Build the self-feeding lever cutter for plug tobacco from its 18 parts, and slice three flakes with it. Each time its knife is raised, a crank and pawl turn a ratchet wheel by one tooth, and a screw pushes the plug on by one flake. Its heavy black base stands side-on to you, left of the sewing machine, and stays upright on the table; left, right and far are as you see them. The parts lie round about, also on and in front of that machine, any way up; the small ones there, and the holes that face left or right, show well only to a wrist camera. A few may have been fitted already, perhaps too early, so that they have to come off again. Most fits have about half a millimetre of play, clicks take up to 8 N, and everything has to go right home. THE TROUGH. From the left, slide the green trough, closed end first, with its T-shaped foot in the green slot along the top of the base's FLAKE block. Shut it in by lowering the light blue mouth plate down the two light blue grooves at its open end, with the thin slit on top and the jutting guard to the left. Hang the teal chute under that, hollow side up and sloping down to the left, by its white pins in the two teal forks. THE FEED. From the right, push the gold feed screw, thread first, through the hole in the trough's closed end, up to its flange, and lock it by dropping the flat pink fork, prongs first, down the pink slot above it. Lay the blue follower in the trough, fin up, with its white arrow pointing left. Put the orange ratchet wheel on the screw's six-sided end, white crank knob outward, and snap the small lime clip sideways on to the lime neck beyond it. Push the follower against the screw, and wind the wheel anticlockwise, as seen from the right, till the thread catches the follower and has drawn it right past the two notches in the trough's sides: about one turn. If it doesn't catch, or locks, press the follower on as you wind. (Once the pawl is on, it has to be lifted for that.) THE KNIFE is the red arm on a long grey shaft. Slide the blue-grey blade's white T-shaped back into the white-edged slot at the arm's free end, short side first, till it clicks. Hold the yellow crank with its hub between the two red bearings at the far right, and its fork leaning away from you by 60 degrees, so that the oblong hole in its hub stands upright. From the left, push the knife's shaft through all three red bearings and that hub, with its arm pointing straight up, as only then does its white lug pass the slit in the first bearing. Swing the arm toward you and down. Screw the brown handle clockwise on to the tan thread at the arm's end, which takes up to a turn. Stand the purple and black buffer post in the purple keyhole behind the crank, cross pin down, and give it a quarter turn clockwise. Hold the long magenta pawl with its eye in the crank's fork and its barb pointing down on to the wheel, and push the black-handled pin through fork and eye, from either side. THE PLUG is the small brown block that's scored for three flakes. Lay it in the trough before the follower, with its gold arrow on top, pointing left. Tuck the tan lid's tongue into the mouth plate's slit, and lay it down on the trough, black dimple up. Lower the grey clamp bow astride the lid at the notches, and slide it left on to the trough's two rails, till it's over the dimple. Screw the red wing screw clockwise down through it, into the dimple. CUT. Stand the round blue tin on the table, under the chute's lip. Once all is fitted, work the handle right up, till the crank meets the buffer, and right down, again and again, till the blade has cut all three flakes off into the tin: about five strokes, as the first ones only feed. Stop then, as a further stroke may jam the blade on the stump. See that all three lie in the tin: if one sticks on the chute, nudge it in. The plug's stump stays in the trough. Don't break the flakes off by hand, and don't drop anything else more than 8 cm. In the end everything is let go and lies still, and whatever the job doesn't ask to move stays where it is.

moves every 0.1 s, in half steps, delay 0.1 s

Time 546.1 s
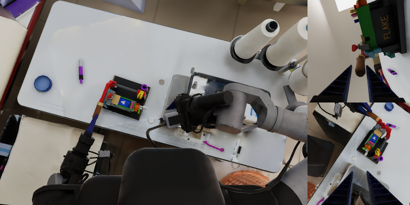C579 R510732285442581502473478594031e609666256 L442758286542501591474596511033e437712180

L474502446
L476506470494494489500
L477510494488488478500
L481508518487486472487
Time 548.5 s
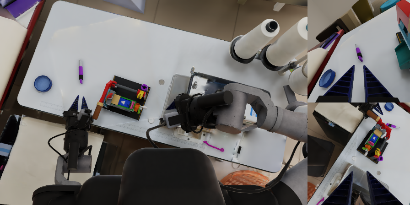C579 R510732285442581502473478594031e609666256 L422774312497528596587547488021e431716189

L490518532490482467500
L490518532490484469500
L489520530490484469500
L491512518495490483500
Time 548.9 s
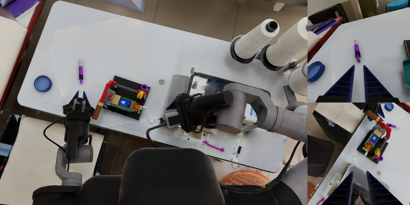C579 R510732285442581502473478594031e609666256 L420778318494537593597525497021e432718195

L495510515495492485500
L493516516494490479500
L493510520494490481500
L494508511496494491500
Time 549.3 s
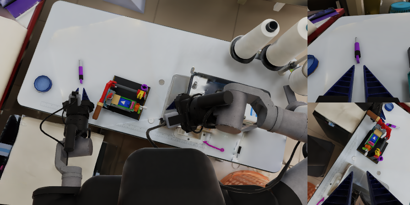C579 R510732285442581502473478594031e609666256 L419781321493541591599512502021e432719199

L496506509498494490500
L496508509496494489500
L496506509496494491500
L496504509498494490500
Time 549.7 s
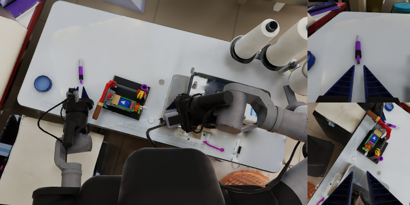C579 R510732285442581502473478594031e609666256 L419782323492543590600506505021e432720201

L497506507498494490500
L496506509496496491500
L497506507497496493500
L495502505
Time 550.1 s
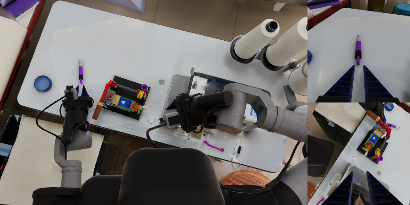C579 R510732285442581502473478594031e609666256 L418783324492546589600499509021e432720203

hold
hold
hold
L496506509
L495512519
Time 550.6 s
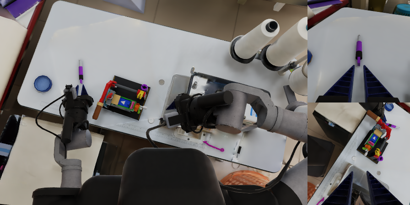C579 R510732285442581502473478594031e609666256 L418784325492546588600499510021e432720205

L495508519
L497506515
L496506513
L498506513
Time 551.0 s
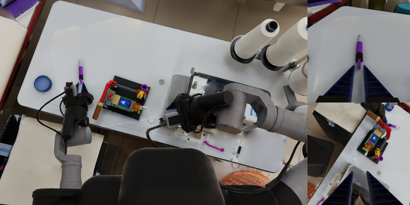C579 R510732285442581502473478594031e609666256 L417786328492546588600499509021e432721208

L497502507
L497502507
L498502509
L498502511
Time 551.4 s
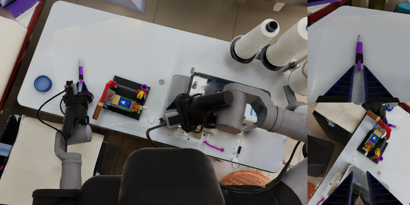C579 R510732285442581502473478594031e609666256 L417787330492546588600499509021e431721210

L498502511
L497502507
L498500502500500500478
L498500500500500500478
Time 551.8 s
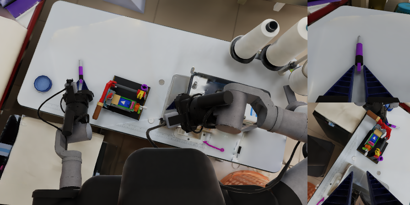C579 R510732285442581502473478594031e609666256 L417787331492546588600499510010e431721212

L498498500500500500490
L500498502500500500494
L500498502500500500494
L500498500500500500494
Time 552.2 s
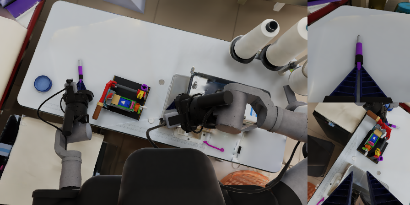C579 R510732285442581502473478594031e609666256 L417787331492546588600499510007e431721212

hold
hold
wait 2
L502484500495502495494
L504466501490506488494
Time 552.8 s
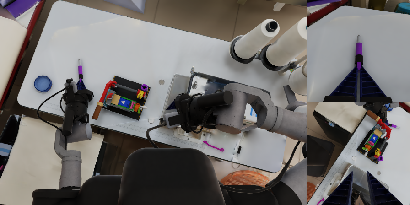C579 R510732285442581502473478594031e609666256 L417787331492547588600498509007e430721212

L513458506484508481494
L523466506478506478494
L536468508473500476494
L541462511473494476494e484496534
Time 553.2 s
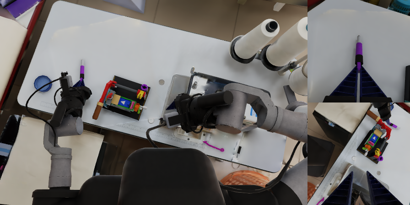C579 R510732285442581502473478594031e609666256 L421781330504563578598483509007e423719213

L544462508476488478494e487496539
L546464506474488482494
L551464503474486480494
L550460505474484480494
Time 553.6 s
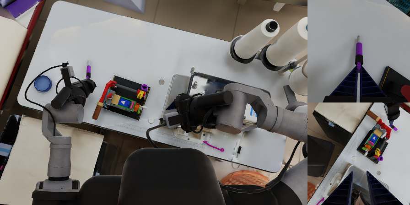C579 R510732285442581502473478594031e609666256 L431775330508577564593471524007e423719222

L549460501474484482494e493490560
L549460503474484482494e487484563
L551464499472486483494
L555464498472484483494
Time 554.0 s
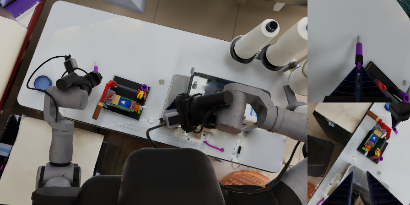C579 R510732285442581502473478594031e609666256 L439768329511586550585466540007e424717233

L556464496472482483494
L556464496472482483494e502474563
L558464495472482483494e493470560
L553468492473482487494
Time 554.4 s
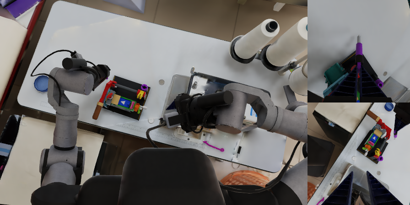C579 R510732285442581502473478594031e609666256 L452761328518593531572466561007e427713247

L561468489473482485494
L563468488472482483494e511470551
L561468491472482483494e503466548
L555472490471482487494
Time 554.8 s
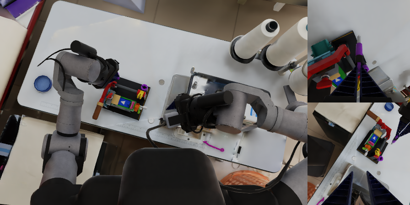C579 R510732285442581502473478594031e609666256 L464754325527595514558472577007e431707257

L561472489471480487494
L563470488471480485494
L537482493484490491494e490476524
L529488495487492494494e488478521
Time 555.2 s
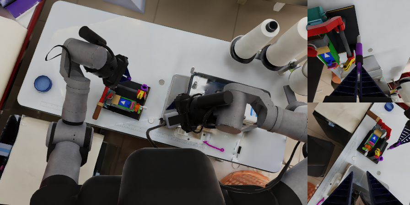C579 R510732285442581502473478594031e609666256 L476749322535594501545482587007e435702264

L531490492482488493494
L538486495482490491494
L522492496489494496494
L520496496491494498494e486484511
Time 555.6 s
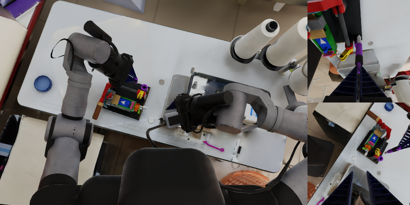C579 R510732285442581502473478594031e609666256 L482747321539592493539491592007e434699267

L521498494491492496494e480482512
L514502497491494498494
L514502497491496498494
L514498499494496499494
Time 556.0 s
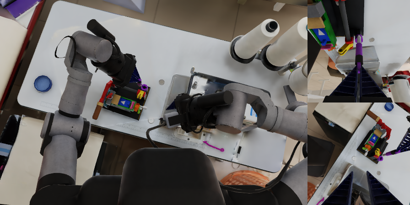C579 R510732285442581502473478594031e609666256 L485747320542590489534496594007e433697269

L512498500496496499494e483484509
L510498500495498497494e477482508
L502504500496498501494
L510502498496496499494
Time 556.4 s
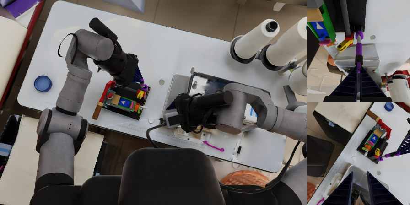C579 R510732285442581502473478594031e609666256 L487747319543589486532499595007e431695270

L508500501
L504498501e487488505
L502498502e485488505
L496502503
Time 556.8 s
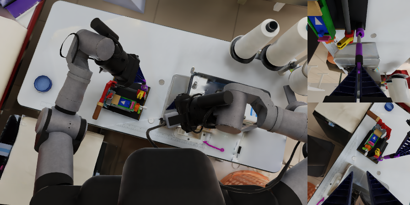C579 R510732285442581502473478594031e609666256 L488747319544589486531500595007e431694271

hold
hold
hold
hold
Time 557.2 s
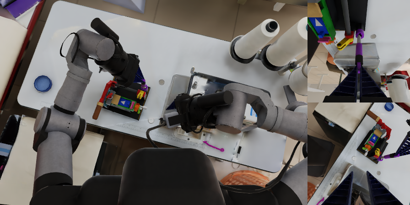C579 R510732285442581502473478594031e609666256 L488747319544589486531500595007e430693271

hold
L500502500502506500494
L502504500504514499494
L502508502502510500494
L502510500e491488506
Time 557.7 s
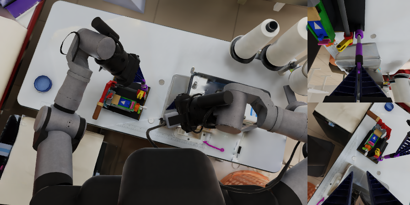C579 R510732285442581502473478594031e609666256 L488748319543589485536498593007e430692272

L500512498e486490503
L494516501
L500518500
L500520500
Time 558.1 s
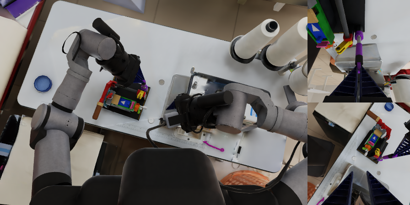C579 R510732285442581502473478594031e609666256 L488750319544589484537498593007e429691272

L500522500
L500522500
L500520500e494496501
L500512500e490494502
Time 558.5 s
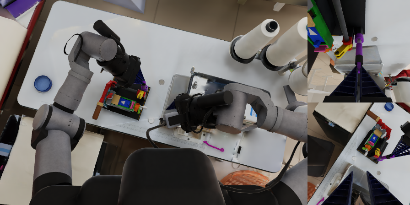C579 R510732285442581502473478594031e609666256 L489754319544589484537498593007e430692272

L498508502
L500508502
L500512502
L500512502
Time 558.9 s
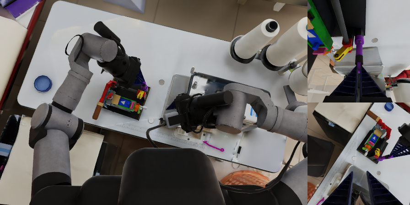C579 R510732285442581502473478594031e609666256 L488756319544589484537499593006e429691272

L500512502
L500508502
L500504502
hold
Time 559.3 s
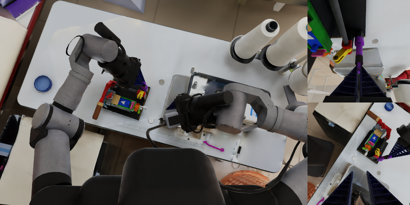C579 R510732285442581502473478594031e609666256 L489757319544589484537499593006e430691272

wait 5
L500502500500500500514
L500502500500500500508
L500500498498500500505
L499500496
hold
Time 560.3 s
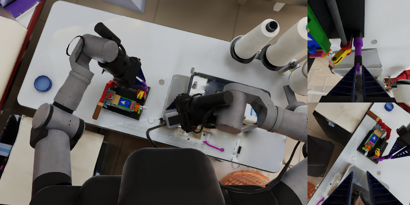C579 R510732285442581502473478594031e609666256 L489757320544589485536498593015e430691272

hold
L498500498505498513500
L498500500509496529500
L500498498512498534500
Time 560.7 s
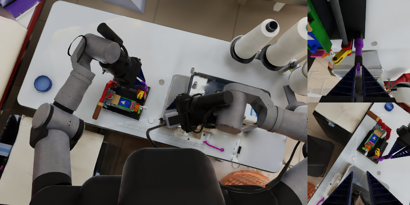C579 R510732285442581502473478594031e609666256 L488757320538592487534499594015e430691272

L500498500512500534500
L500498500512500532500
L500498502512498532500
L500498502512498534500
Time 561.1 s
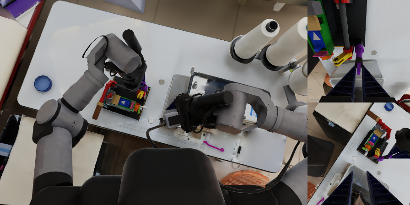C579 R510732285442581502473478594031e609666256 L487758320511599497532500595015e434689275

L502498502512498534500e535470522
L502498500508500519485e517476517
L499498504503502506485
L498500502500500500494
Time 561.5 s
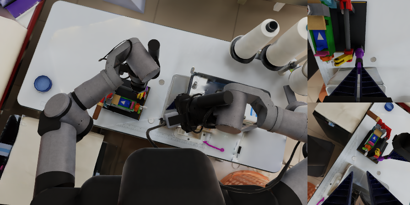C579 R510732285442581502473478594031e609666256 L488757319496600502531500595007e439686277

L498500502500500500494
L498500502500500500494
L498500502500526500494
L499500504500554500494
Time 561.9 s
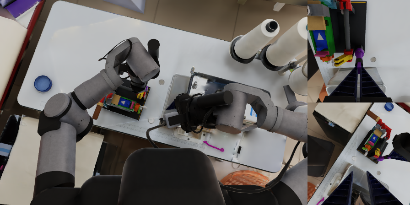C579 R510732285442581502473478594031e609666256 L488757319496600502536500593007e439686277

L501500504502578502494
L501500504502592502494
L501500504500596500494
L501500504500594500494
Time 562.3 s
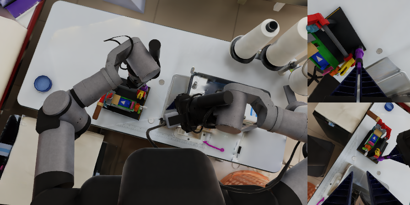C579 R510732285442581502473478594031e609666256 L488757320498600504587500549007e438683279

L501500504502594500494
L503500504502594500494
L503500504500580500494e499480508
L502500502500568500494
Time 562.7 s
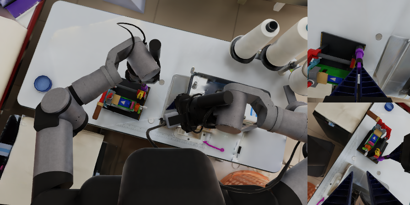C579 R510732285442581502473478594031e609666256 L489757320501600504599500483007e438680280

L502500502502542500494
L502500502502520500494
L502500502500508500494
hold
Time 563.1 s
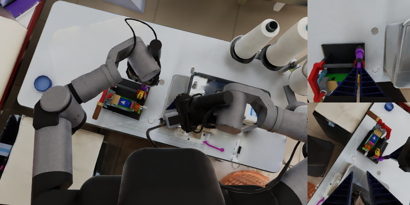C579 R510732285442581502473478594031e609666256 L489757320502600504593500463007e438678280

hold
hold
hold
L500500502500500500514
L500500502500500500513
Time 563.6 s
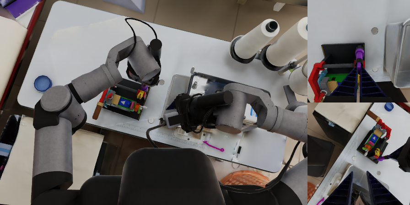C579 R510732285442581502473478594031e609666256 L489757320502600504593500463008e438678281

L500500500502500500510
hold
hold
hold
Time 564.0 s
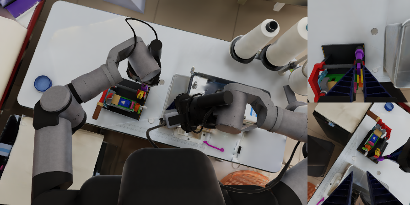C579 R510732285442581502473478594031e609666256 L489757320502600505593500463018e438678281

hold
L500488500
L500474500
L502464502
L502464502
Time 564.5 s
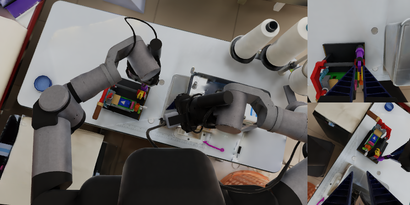C579 R510732285442581502473478594031e609666256 L488754320502600504593500463018e437677281

L502478502
L502490502
L502496500
L502496500
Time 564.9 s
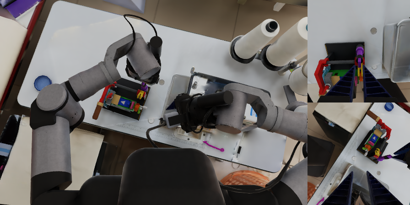C579 R510732285442581502473478594031e609666256 L489751320502600504593500463018e437675281

L502496500
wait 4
R503506495498502500500e503500495
R511520484494504503500e513498481
R522540465489510508500e526496463
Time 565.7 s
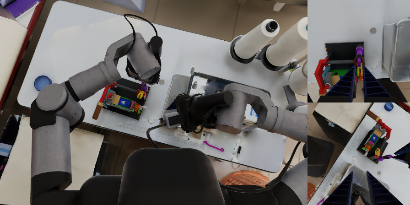C579 R511733284441581502474479594031e611666253 L489751320502600504593500463018e437675281

R535556447483516509500e534492445
R544562429481518510500e537486436
R546560418480522512500e536478430
R548554410478524512500e532470429
